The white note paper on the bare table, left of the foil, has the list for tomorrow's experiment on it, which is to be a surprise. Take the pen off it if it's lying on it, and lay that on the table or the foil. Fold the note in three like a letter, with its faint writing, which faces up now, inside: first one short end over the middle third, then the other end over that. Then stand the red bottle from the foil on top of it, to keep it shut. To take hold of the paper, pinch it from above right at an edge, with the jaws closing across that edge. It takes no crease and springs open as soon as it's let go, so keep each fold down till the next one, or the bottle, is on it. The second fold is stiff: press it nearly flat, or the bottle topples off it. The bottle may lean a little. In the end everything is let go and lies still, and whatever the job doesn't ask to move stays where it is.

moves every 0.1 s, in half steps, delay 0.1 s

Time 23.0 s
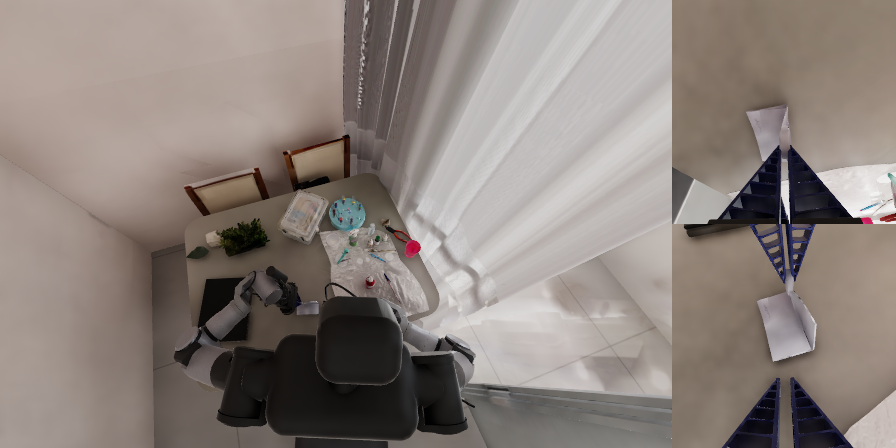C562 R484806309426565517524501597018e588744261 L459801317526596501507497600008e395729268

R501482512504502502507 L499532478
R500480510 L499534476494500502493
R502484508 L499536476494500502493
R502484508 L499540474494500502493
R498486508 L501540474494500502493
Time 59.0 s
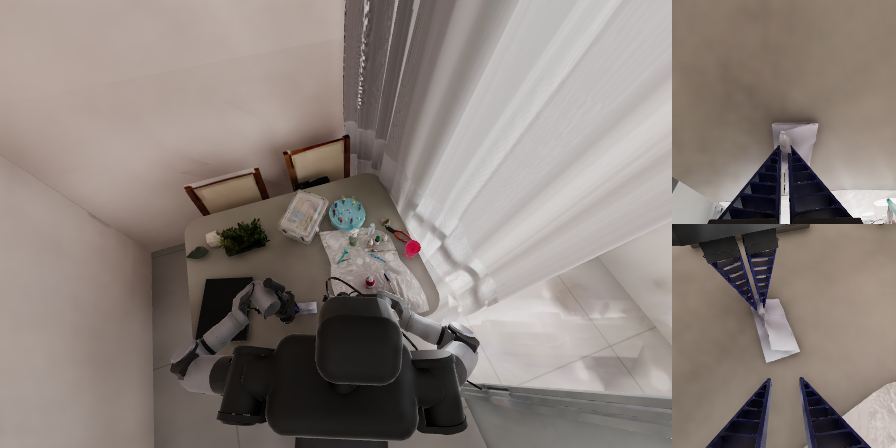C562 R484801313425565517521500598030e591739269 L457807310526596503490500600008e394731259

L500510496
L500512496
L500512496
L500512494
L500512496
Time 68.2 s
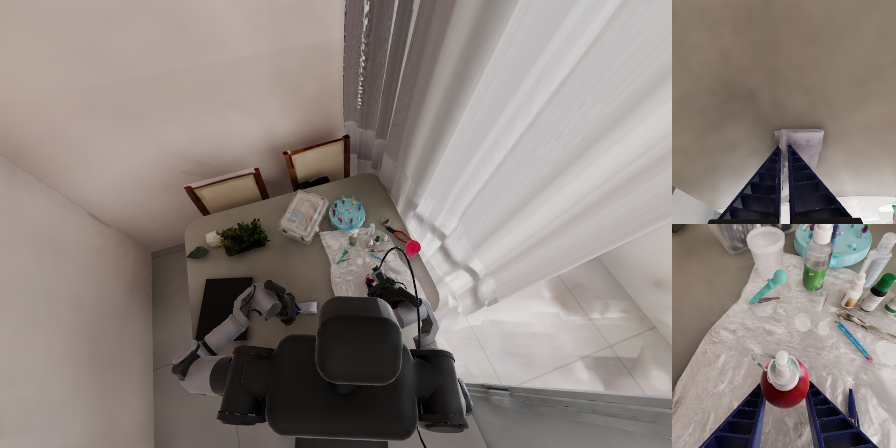C562 R530791341455564563582501557037e581748238 L457810310527596503490500600008e394731258

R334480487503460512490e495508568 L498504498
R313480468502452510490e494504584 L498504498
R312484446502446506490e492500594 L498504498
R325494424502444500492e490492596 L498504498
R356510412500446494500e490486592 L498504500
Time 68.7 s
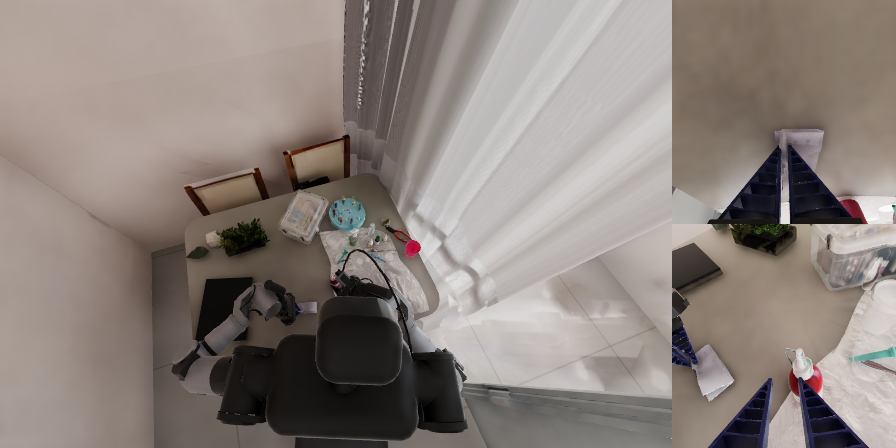C562 R485786331429558540551504586027e580748255 L457810310527596503490500600008e394731258

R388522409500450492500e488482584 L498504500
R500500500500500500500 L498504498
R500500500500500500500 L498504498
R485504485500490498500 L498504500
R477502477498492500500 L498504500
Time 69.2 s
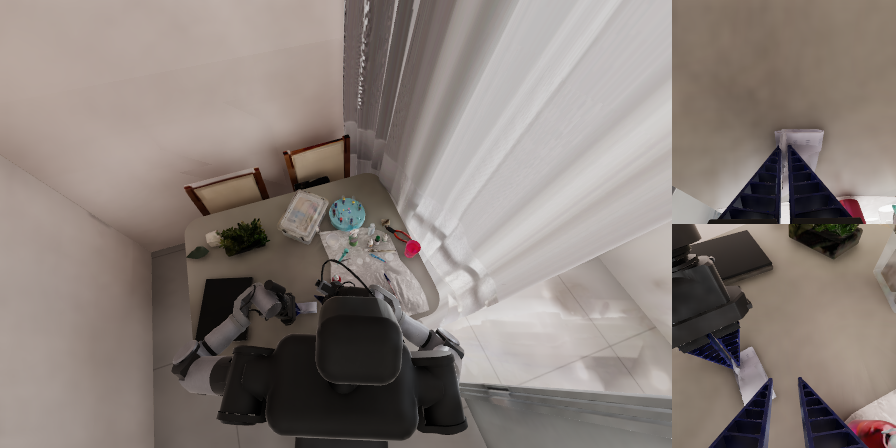C562 R473787322424560526535503594027e579746267 L457810310527596503490500600008e394731258

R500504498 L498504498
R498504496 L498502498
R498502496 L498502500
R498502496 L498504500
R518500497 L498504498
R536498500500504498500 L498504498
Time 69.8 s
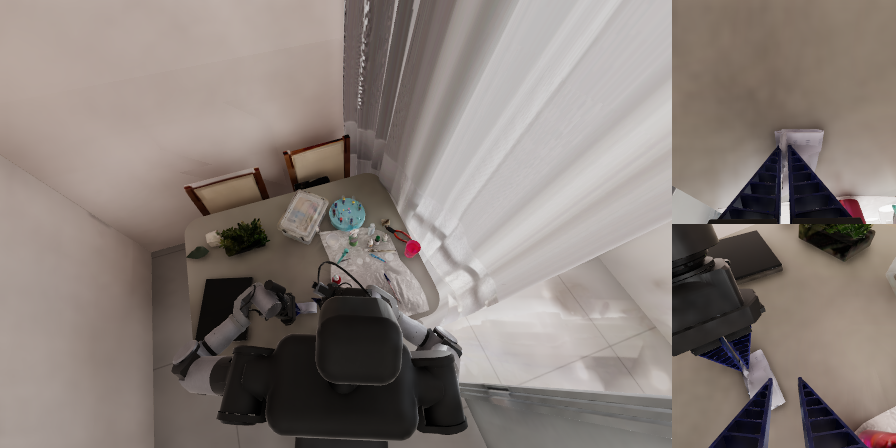C562 R474788322424560526534503594027e580746267 L457810310527596503490500600008e394732258

R560496509500508496500 L498504500
R568492507500508496500 L498504500
R568494509500508494500 L498504498
R564494511500506496500 L498504498
R569494515500506496500 L498502500
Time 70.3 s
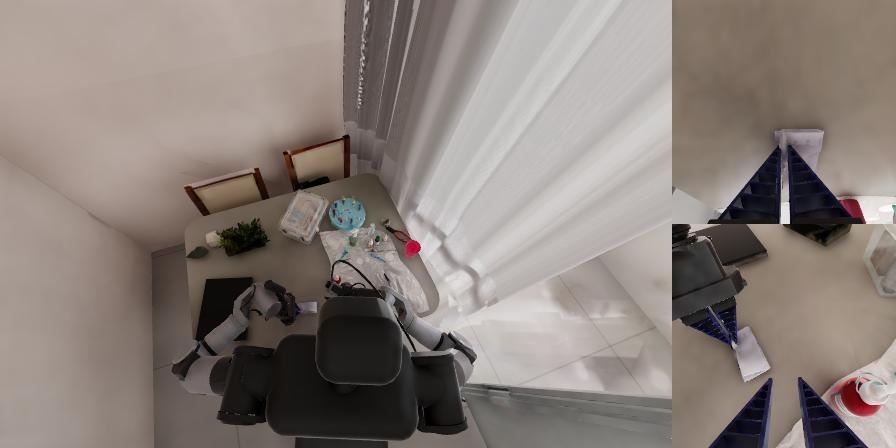C562 R490787323429563530540502592027e590742263 L457810310527596503490500600008e394732258

R567494517502508496500 L498502500
R555496522502504498531 L498504498
R545500526500502500531 L498504498
R541500530502502498519 L498504500
R533500523 L498504500
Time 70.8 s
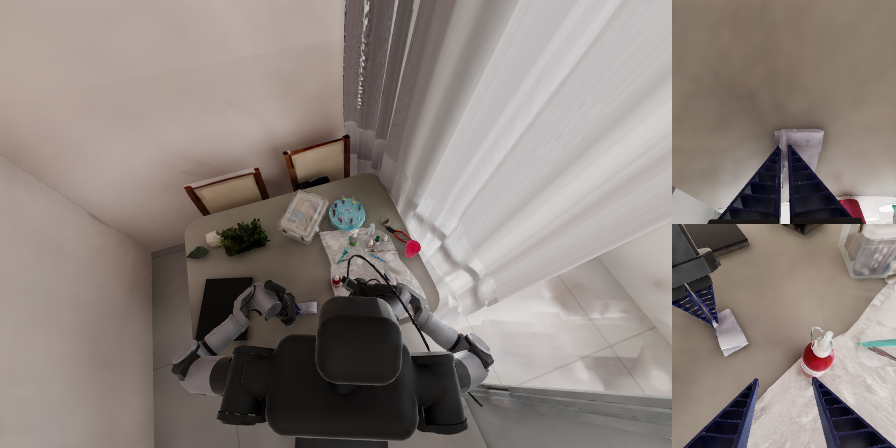C562 R503786328431564533543501590057e598737262 L457810310527596503490500600008e394732258

R527500519 L498502498
R517500513 L498502498
R513498513500502500513 L498504500
R511498513500502500513 L498504500
R513500515502500500508 L498504498
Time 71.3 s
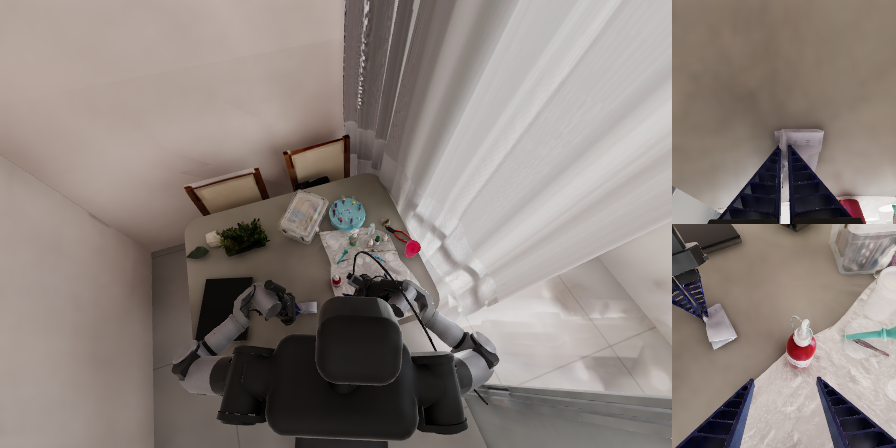C562 R507786331431565533544501590069e601734262 L457810310527596503491500600008e394732258

R512500511 L498504498
R514500511 L498504500
R512498511 L498504500
R512498511e500502498 L498504498
R508498508e498504498 L498502498
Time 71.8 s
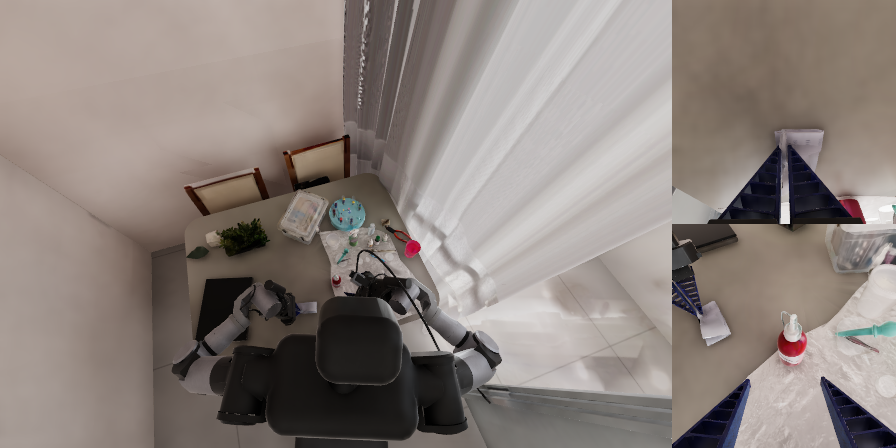C562 R510786333431564533543500590070e602733263 L457810310527596503491500600008e394732258

R502500504 L498502500
L498504500
L498504498
L498504498
L498504500
L498502500
L498502498
L498504498
L498504500
L498504500
L498504498
L498504498
R490512508 L498502500
R479524515 L498502500
R465538518 L498504498
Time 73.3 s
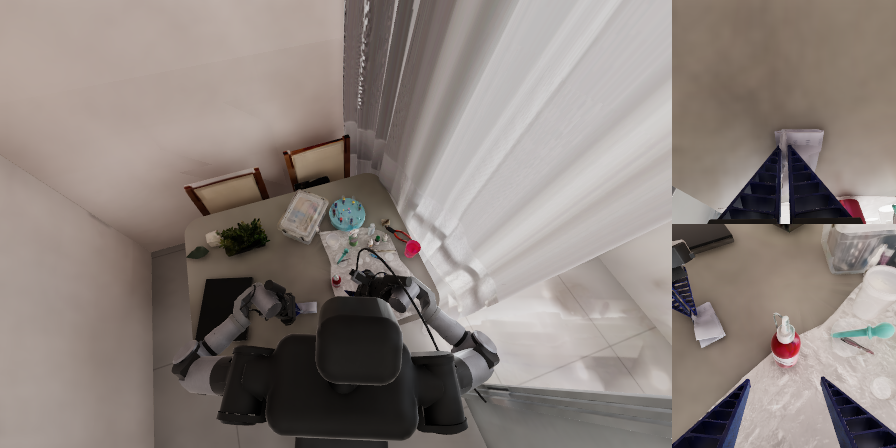C562 R508789335431564533544500590070e599735264 L457810310527596503491500600008e394732258

R457546522 L498504498
R455546520 L498504500
R457542518 L498502500
R467532513 L498502498
R478524509 L498504498
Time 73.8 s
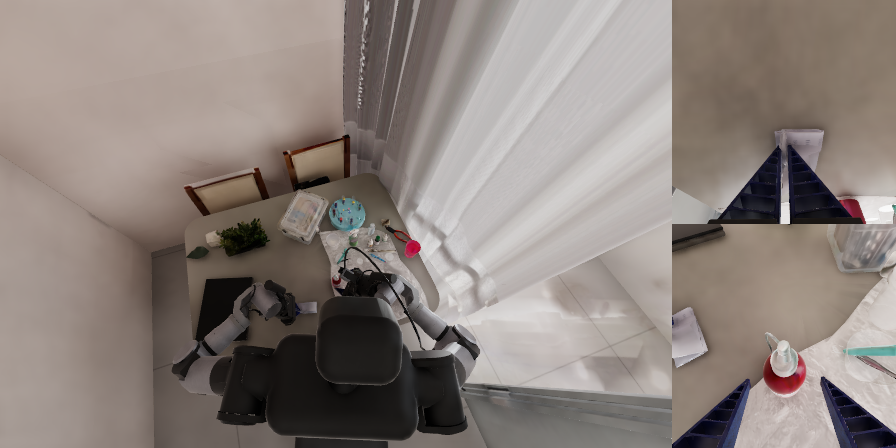C562 R498798341431564533544500590070e590740269 L457810310527596503491500600008e394732258

R492512506500500500460 L498504500
R496504500500500500460 L498504500
R500502498500500500468 L498504498
R500502498500500500485 L498502498
R498502498500500500487 L498502500
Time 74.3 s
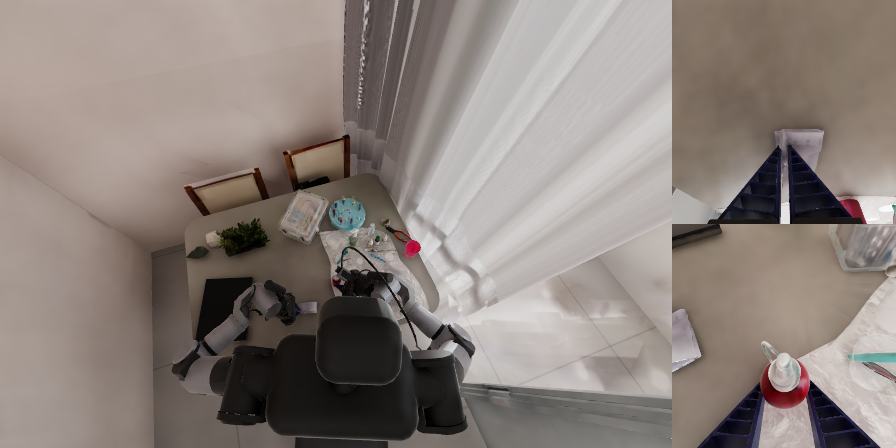C562 R497800342431564534544500590038e587741270 L457810310527596503491500600008e394732258

R498500498500500500487 L498504500
R500500498500500500488 L498504498
R500492498 L498504498
R500484498 L498502500
R500466502 L498502500
R502452504 L498504498
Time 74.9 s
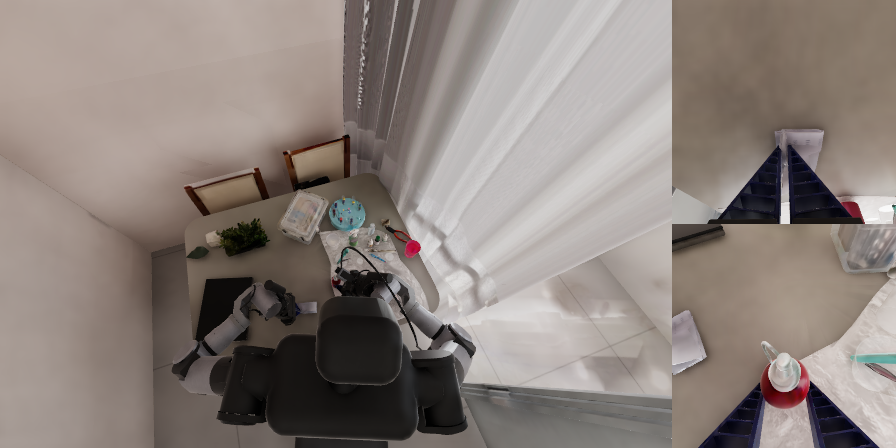C562 R497797340431565533544501590038e588741270 L457810310527596503491500600008e394732258

R502456508 L498504500
R502468506 L498504500
R502484504 L498504498
R500490504 L498502498
R502496504 L498502500
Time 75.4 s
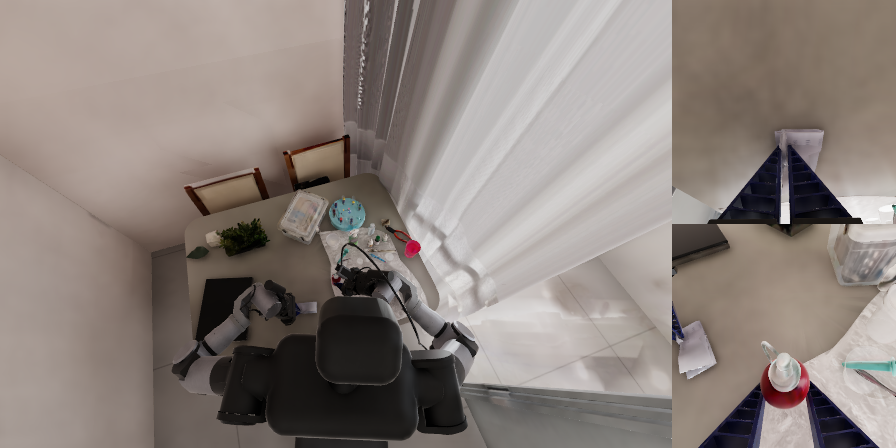C562 R496791341431564533543500590038e589740271 L457810310527596503491500600008e394732258

R502496504 L498504500
R502496504 L498504498
R502496504 L498504500
R502496504 L498502500
L498502498
L498504498
L498504500
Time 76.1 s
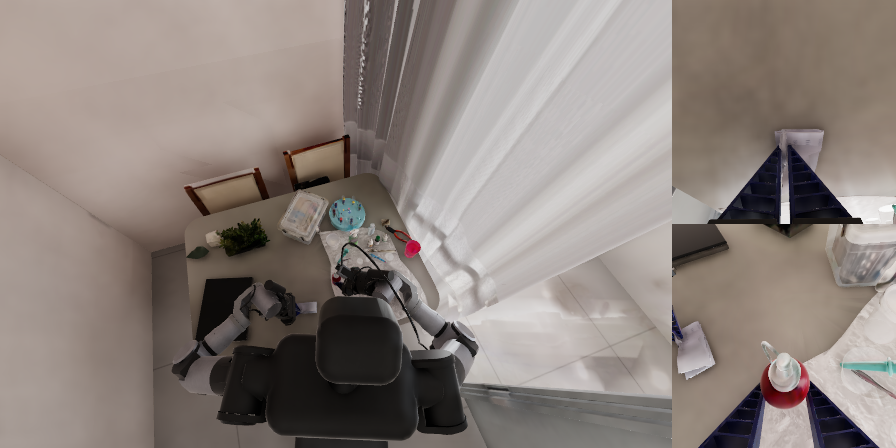C562 R497791341431564533544500590038e589740271 L457810310527596503491500600008e394732258

L498502500
L498504500
L498504498
R485502487500496500490 L498502498
R469502473500492500490 L498502500
R452502456498488500490 L498504500
R444504449498488500490 L498504500
R448502454500488502490 L498504498
R448502452500488502490 L498502498
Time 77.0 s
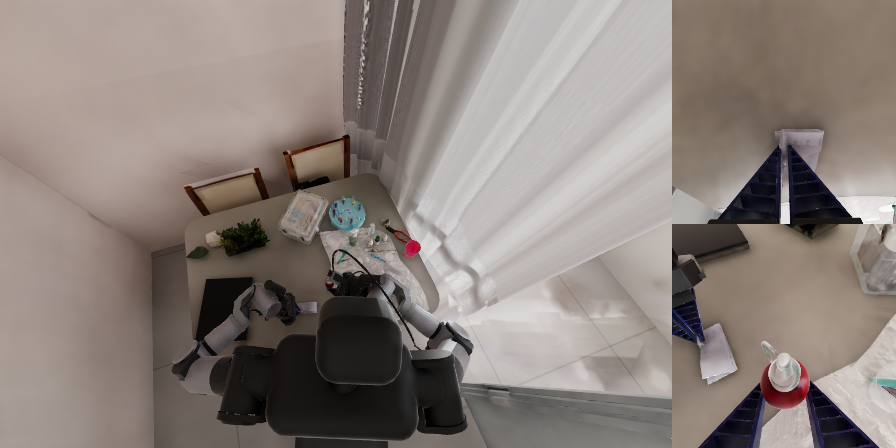C562 R487791333428564528536500593038e585742271 L457810310527596503491500600008e394732258

R446506450500488500490 L498502500
R448504452498488500490 L498504500
R450504452498488500490 L498504500
R446502452500486500490 L498502500
R448502452500488502490 L498502498
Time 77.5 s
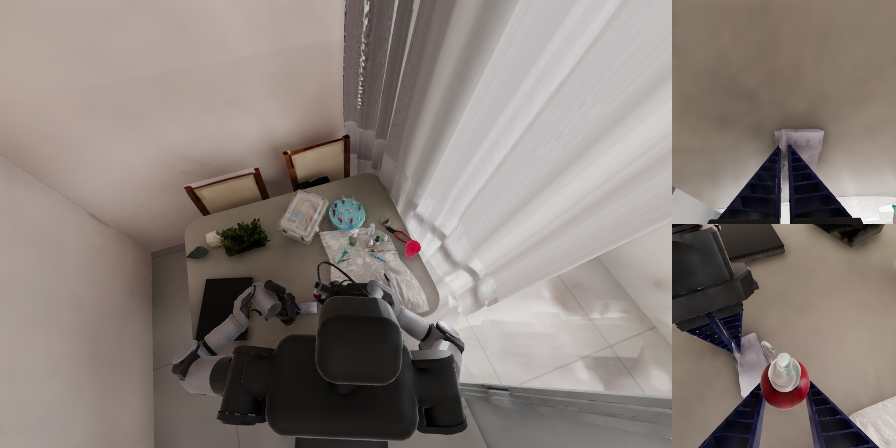C562 R474792321426564520526500597038e579745271 L457810310527596503491500600008e394732258

R458508462500490500490 L498504498
R463514466498492500490 L498504500
R467514471 L498502500
R477510479500496500490 L498502500
R485514483 L498504500
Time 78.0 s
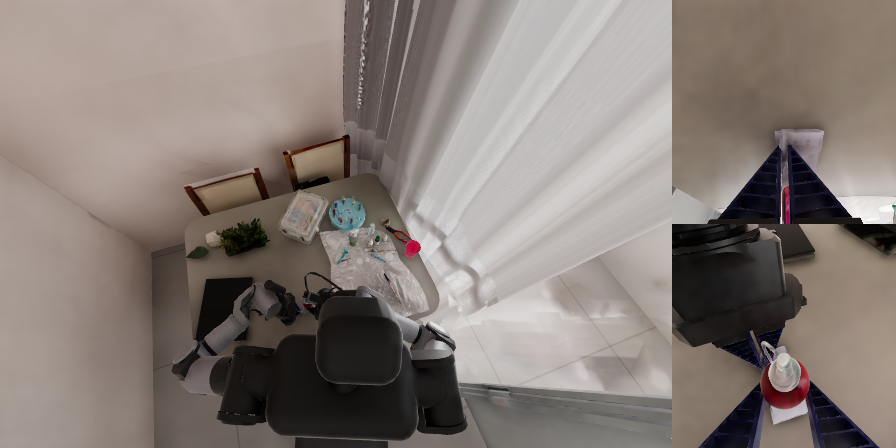C562 R466794314425564516521500598038e573747270 L457810310527596503491500600008e394732258

R490518490 L498504500
R490518492 L498502500
R492516492 L498502500
R494514492 L498504498
R494510492 L498504500
